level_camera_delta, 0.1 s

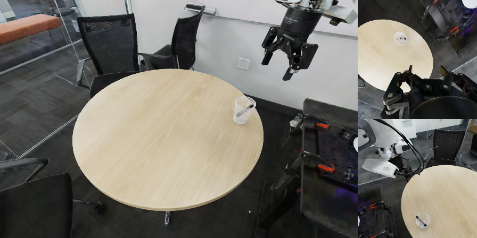R 283 274 475, -8 100 -4, 31 -1 -95, 88. Camera 636, 1 70 71, 100 -1 0

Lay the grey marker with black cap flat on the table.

R505534525503471500500
